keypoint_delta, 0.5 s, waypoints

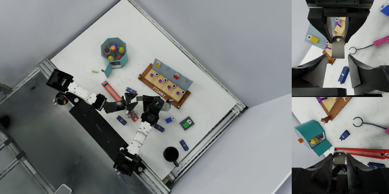R -6 1332 286, -5 77 64, 5 64 -77, 29. L -60 1334 286, 94 22 26, 6 64 -76, 51. Camera 1487, 0 98 22, 100 0 0

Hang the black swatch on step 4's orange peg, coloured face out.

R499500500504517478501480523 L501499500502500492501496500
